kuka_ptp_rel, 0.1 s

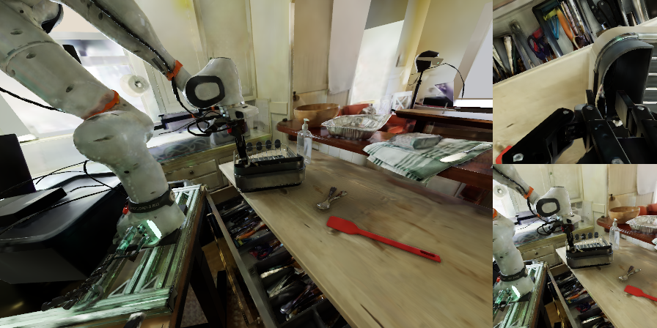R joints 8 -30 17 -169 10 145 17, 316 123 194, 8 0 -100, 4 100 1, 24. Camera 291 -451 451, 5 90 -43, 99 -11 -11

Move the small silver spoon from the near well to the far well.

PTP_REL {A1 -0.25, A2 0.00, A3 0.36, A4 0.06, A5 -0.11, A6 -0.13, A7 0.21}
GRIP(0.3)
